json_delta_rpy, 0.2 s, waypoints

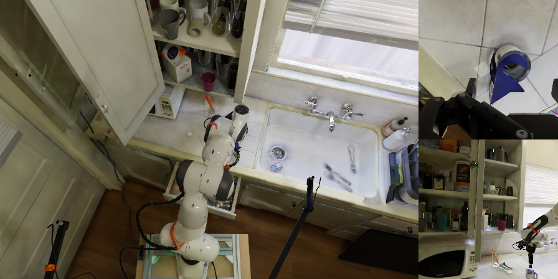R 573 -240 105, 0 0 -100, 60 -80 -1, 88. Camera -132 -81 1507, 46 0 -89, -1 -100 0

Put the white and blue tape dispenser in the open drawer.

{"arm": {"position": {"x": -0.1, "y": -0.2, "z": -1.9}, "rotation": {"roll": 0.0, "pitch": -0.1, "yaw": 0.2}}}
